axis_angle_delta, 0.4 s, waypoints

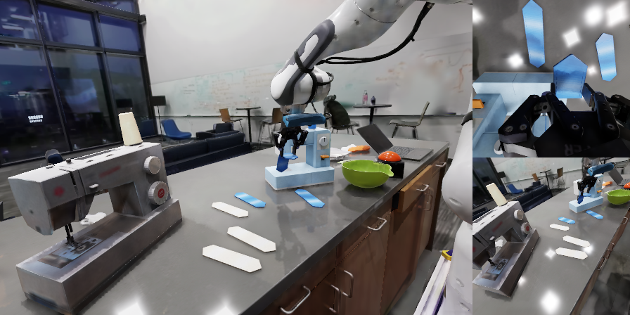R 566 -234 188, 20 -10 -97, 50 87 1, 49. Camera 31 491 414, 74 -63 -25, -66 -75 -7

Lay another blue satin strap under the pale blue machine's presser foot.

position: 1.0 -6.5 0.2; rotation: -0.09 0.83 -0.55 1.8; gripper: 0.9
